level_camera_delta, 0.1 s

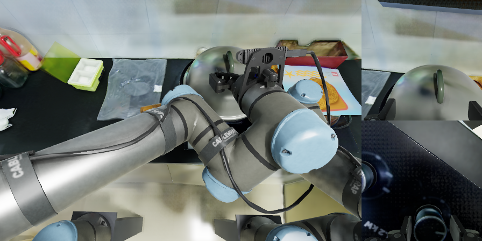R 337 730 308, -4 100 0, -82 -3 -57, 50. L 142 380 340, -4 49 87, 100 -4 6, 88. Camera 727, 0 90 45, 100 0 0

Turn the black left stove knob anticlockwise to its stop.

R499499501499540501499 L500500500500500500500
